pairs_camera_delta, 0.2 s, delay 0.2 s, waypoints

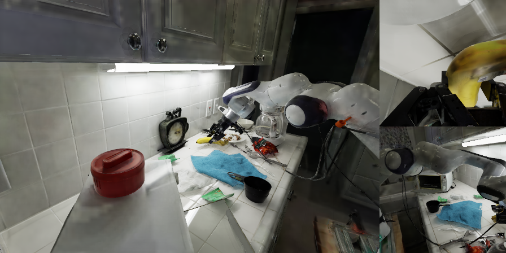R 118 79 1110, -64 73 22, 22 45 -87, 43. Camera 489, 4 -94 -34

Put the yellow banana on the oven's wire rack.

position x=-1 y=-2 z=+1 rotation rx=+0.8 ry=-0.9 rz=+0.1 grip=-1
